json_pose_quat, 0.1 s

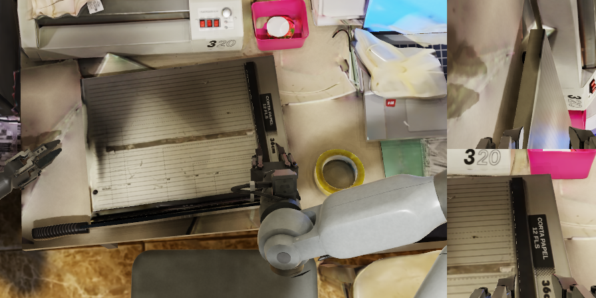R 435 -97 115, 71 4 -71, 7 -100 1, 34. L 450 357 69, 64 -73 -25, 17 -18 97, 44. Camera 113 -1 1287, 26 0 -96, -1 -100 0
{"right": {"position": [0.435, -0.097, 0.115], "rotation": [0.009, -0.923, -0.034, -0.383], "gripper": 0.034}, "left": {"position": [0.450, 0.357, 0.069], "rotation": [0.575, 0.738, 0.283, 0.212], "gripper": 0.044}}

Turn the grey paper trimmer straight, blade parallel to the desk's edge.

{"done": true}
